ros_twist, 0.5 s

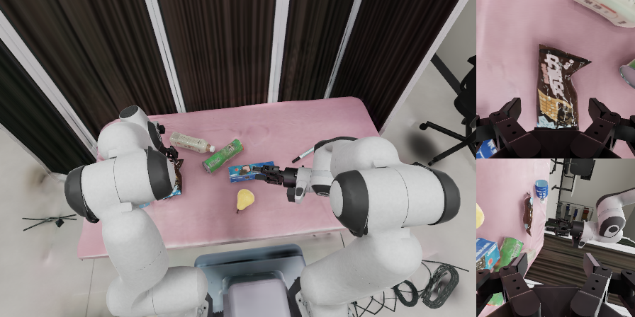R 409 -52 210, 32 93 -16, -14 21 97, 70. L 553 329 112, -1 -14 -99, -2 -99 14, 85. Camera -140 29 1135, 56 -1 -83, -7 -100 -3

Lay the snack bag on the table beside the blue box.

right_twist: {linear: {x: 0.000, y: 0.000, z: 0.000}, angular: {x: 0.00, y: 0.00, z: 0.00}}
right_gripper: {position: 0.070}
left_twist: {linear: {x: 0.012, y: -0.013, z: -0.094}, angular: {x: 0.00, y: 0.00, z: -0.03}}
left_gripper: {position: 0.085}
